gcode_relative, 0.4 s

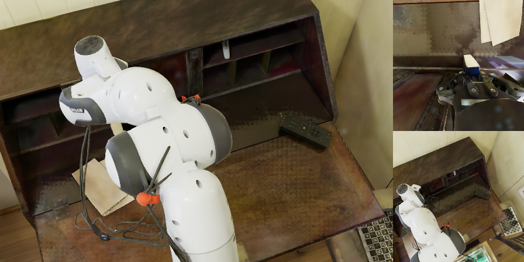R 683 77 88, 10 -3 -99, -1 100 -3, 31. Camera -158 84 1198, 53 -17 -83, -32 -95 -1

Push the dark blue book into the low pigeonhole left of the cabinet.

G91 G1 X1.5 Y0.2 Z0.3 A-0.2 B-0.1 C0.0 S5.2
